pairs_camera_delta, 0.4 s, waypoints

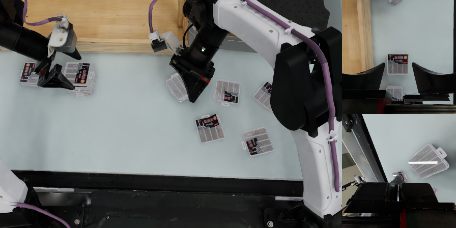R 51 -45 694, -44 69 58, 26 -52 81, 0. L -248 -111 719, 74 30 61, -7 93 -37, 84. Camera 708, -1 -36 -93

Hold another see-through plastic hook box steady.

L: position x=+22 y=-11 z=-42 rotation rx=+3.8 ry=+0.0 rz=-0.9 grip=-41
